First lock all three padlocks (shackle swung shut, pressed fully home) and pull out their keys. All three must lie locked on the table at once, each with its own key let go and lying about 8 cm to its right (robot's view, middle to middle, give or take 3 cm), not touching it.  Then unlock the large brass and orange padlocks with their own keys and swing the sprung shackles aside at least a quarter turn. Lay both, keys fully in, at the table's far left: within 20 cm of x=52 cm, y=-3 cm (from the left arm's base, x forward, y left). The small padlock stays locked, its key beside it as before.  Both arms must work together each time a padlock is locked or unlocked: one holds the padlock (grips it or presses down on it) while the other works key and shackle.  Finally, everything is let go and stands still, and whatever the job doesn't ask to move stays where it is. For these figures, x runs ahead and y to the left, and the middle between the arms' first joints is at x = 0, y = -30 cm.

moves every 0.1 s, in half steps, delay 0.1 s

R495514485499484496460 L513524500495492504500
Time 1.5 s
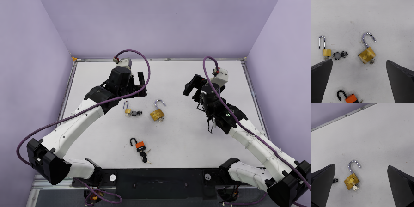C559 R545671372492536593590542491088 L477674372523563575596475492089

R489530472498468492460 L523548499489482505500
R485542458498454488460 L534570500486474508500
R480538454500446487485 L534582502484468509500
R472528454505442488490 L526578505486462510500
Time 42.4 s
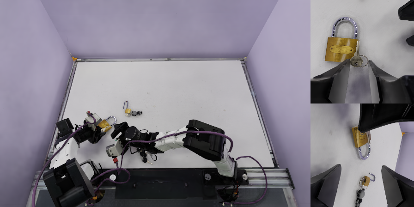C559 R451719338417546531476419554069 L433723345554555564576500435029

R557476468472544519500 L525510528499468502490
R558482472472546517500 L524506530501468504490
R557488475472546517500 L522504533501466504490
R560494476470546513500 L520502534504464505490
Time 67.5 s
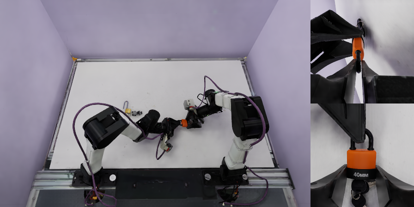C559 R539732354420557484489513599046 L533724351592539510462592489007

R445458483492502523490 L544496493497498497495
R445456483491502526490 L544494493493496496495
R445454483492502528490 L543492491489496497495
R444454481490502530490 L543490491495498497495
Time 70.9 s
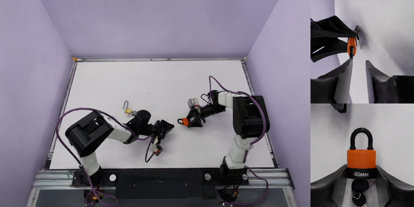C559 R540729355414549485489511599046 L522719343592539501462590481011

R498502488494500500490 L493472527517458509500
R493508490499512490490 L491472532518454511500
R484516488504524478490 L486470538518450511500
R480518489509534468490 L485470540518448511500
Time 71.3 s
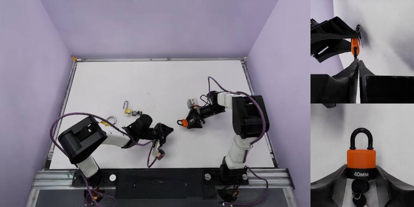C559 R539730352414549484491516598046 L523717339590543508459589481000

R481508512519540459490 L483470541516448510500
R486502538527546457490 L480472539516446510500
R490506545526552455490 L480470539516446510500
R494512543526554455490 L480468539517446509500
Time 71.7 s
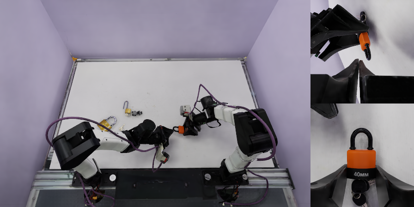C559 R534732345422562493504517598046 L523716337585549520455587477000

R494514543526554455490 L480462539517446509500
R500510550526544467490 L481456541519446507500
R506506557525536478490 L485448542520446504500
R511500559524528489490 L492438544521446502500
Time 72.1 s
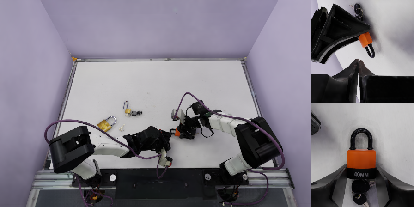C559 R531735343435576505521512597046 L520718334577557530450582472000

R508496556523520493490 L494434543521446502500
R507498550524514495490 L493436546520454498500
R505502544522510498490 L492442548521462494500
R506506542522508498490 L492446550521468492500
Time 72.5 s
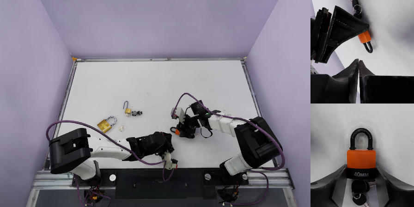C559 R532736345438577510528511595046 L520716332569560539449580468000

R506508540522508496490 L496446549520472490500
R506506540520508496524 L501446546519476488500
R507506538519508494524 L503444545519478488500
R508506535517506495523 L506446540517480489500
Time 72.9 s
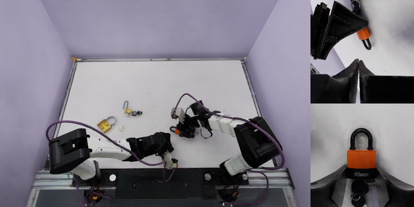C559 R532736346437576512528509595056 L519716333567561543449579467000

R512508532517506493500 L504452534516482489500
R511508530517506493500 L500466527512486492500
R512508528515506493500 L495482518509490495500
R513506523510506493500 L495494512506494498500
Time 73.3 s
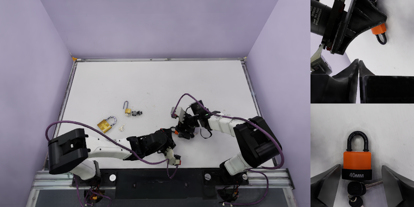C559 R531736348437576515529506595069 L520710337567555550455583469000

R511496516507504494500 L505506511
R509488510505504494500 L512516513
R506478507 L519526515
R506470507 L524536518
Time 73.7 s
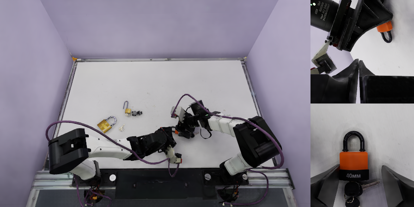C559 R532736350438576517530503595069 L521709339567552554458585470000

R511454503502502501500 L525540520
R515438502504500507500 L527538519
R527428498508500521500 L527534519
R534424494511498530500 L529534519
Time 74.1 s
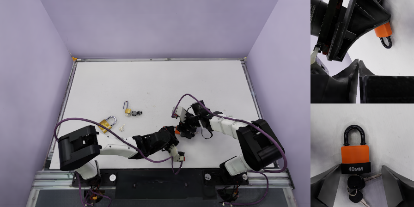C559 R535734349440578519533502595069 L524713342565553555458585469000

R534454481511494536500 L526534517499506502500
R526488469508490533500 L523532514499506502500
R514510464505486530500 L521532508499506504500
R496498480507486525500 L516524504499508504500
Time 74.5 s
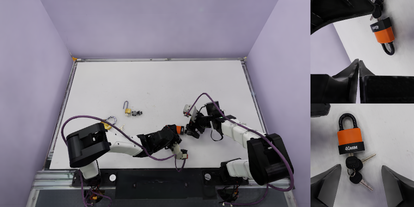C559 R543730348433570525537502593069 L527715345565552556459585468000

R484480496512486519500 L518526505499508504500
R478472504511488516500 L516530506497508505500
R482474503508490514500 L519534509498508507500
R485478500507492510500 L514532504498508507500
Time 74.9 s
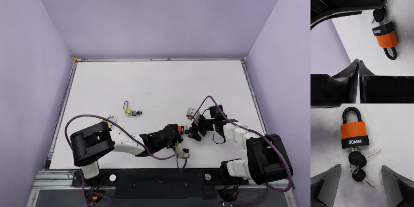C559 R544732347429566525535503594069 L529716346565551556460586469000

R485478500505492511500 L513530502498508507500
R487482500505494509500 L513530502497508505500
R492486500504496507500 L516532506498508507500
R496490501 L514534506498508507500
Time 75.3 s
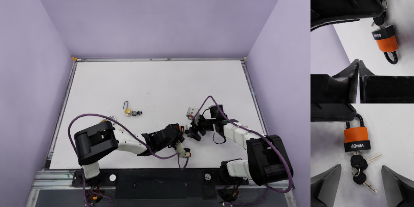C559 R542730346426563524532502595069 L531718347565551556459586469000

R498496501 L509532503498508507500
L506526500498508507500
L506524498497508505500
L505522496498508507500
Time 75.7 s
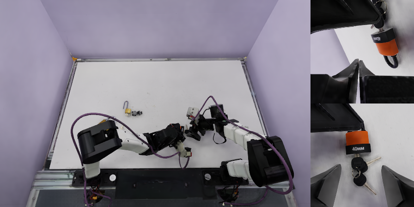C559 R541728346424561524531501595069 L532719348565551556459586469000

L503524497498508507500
L503524497498506507500
L501524498498506507500
L501516498499504504500
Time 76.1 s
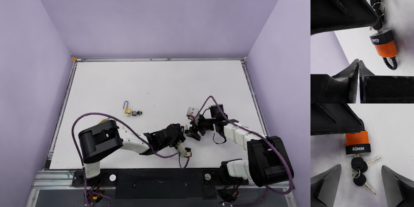C559 R541728347424561524531501595069 L532720348565552554458585469000

L501506498
hold
hold
hold
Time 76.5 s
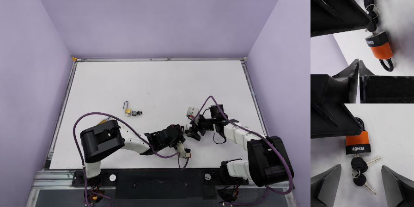C559 R541728346424561524531501595069 L532722348566554553456584469000

R495504497496494495470 L503514491500488500500
R491504497496488493470 L506526486500478500500
R488506495495486489478 L507536481498472499500
R489500499497486490500 L503528482498476499500
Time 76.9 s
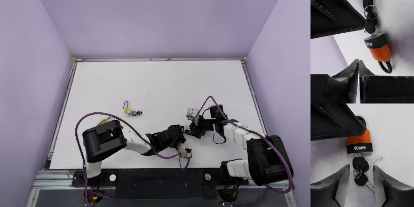C559 R541730345425562521529503596040 L533724347563554555456584468000

R489500503500486492500 L494520493499480496500
R489504505500488492500 L492514500501484496500
R489508503498486492500 L491516505501486496500
R489508503500490492500 L492520500499488498500
